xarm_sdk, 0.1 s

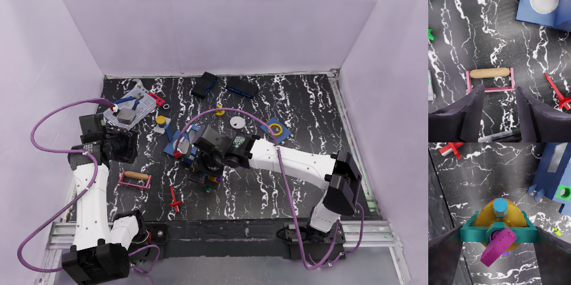R 166 63 164, 13 51 -85, 98 -19 4, 79. L 229 315 204, 62 -17 -77, -27 -96 0, 35. Camera -178 29 962, 50 1 -87, -1 -100 -1
right.set_servo_cartesian([165.8, 62.9, 163.8, 177.6, -31.5, 80.6])
right.set_gripper_position(776)
left.set_servo_cartesian([228.9, 315.1, 204.0, -179.8, -39.9, -15.7])
left.set_gripper_position(342)

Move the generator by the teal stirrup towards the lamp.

right.set_servo_cartesian([168.5, 107.5, 149.7, 179.5, -38.8, 87.0])
right.set_gripper_position(372)
left.set_servo_cartesian([228.9, 315.1, 204.2, -179.8, -39.9, -15.7])
left.set_gripper_position(343)
